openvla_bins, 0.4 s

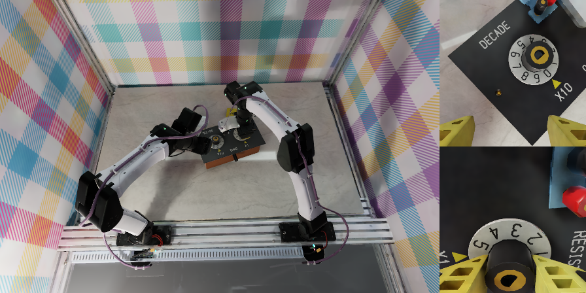R 94 -61 1001, 2 46 89, -27 -85 45, 32. L -76 -13 916, 29 5 96, 91 30 -29, 55. Camera 959, -1 -49 -87

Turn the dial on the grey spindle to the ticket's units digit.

128 129 128 127 130 129 0 128 128 128 128 128 128 142
